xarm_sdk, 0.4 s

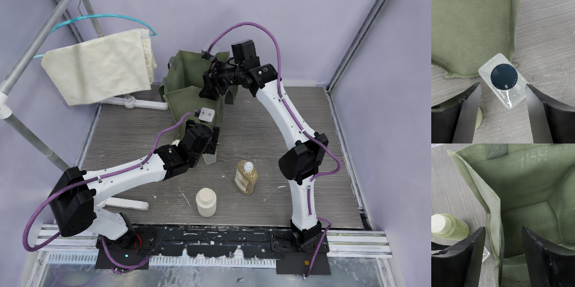R 443 37 300, 28 86 -42, 94 -33 -4, 47. L 321 32 186, 87 -23 -42, -27 -96 -3, 59. Camera -146 -9 909, 52 0 -86, 2 -100 0
right.set_servo_cartesian([442.8, 37.0, 300.4, -174.1, -64.8, 65.4])
right.set_gripper_position(454)
left.set_servo_cartesian([321.3, 31.6, 185.7, -175.7, -64.8, -19.7])
left.set_gripper_position(573)

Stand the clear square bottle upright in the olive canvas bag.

right.set_servo_cartesian([437.5, 42.2, 304.1, -178.3, -63.6, 69.7])
right.set_gripper_position(452)
left.set_servo_cartesian([334.0, 25.3, 181.5, -179.3, -66.9, -16.4])
left.set_gripper_position(567)
